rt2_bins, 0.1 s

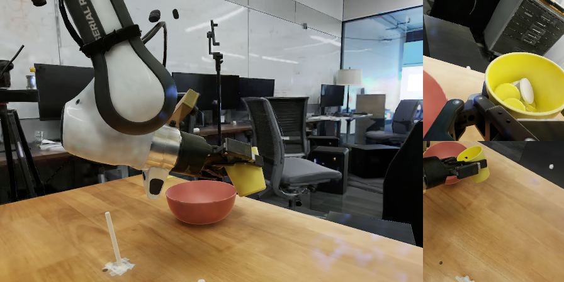R 678 33 141, 92 -25 -31, -7 -87 48, 73. Camera 253 -354 280, 64 76 -14, 76 -65 -2

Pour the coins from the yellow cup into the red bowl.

0 128 134 128 123 129 132 159
